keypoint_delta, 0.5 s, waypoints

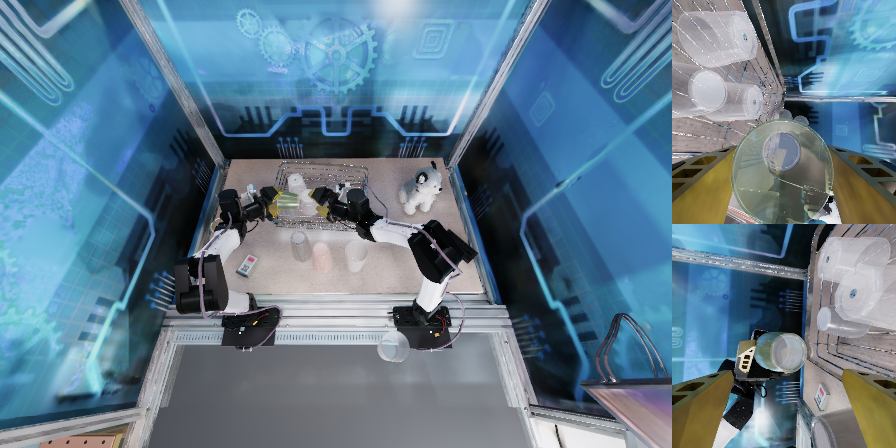R -78 745 531, -88 17 45, 21 97 6, 91. L -209 749 546, 74 23 64, 21 -97 11, 71. Camera 953, 0 86 51, 100 0 0

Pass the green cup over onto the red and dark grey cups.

R497477485531454527482468512 L522480491475482507514405527
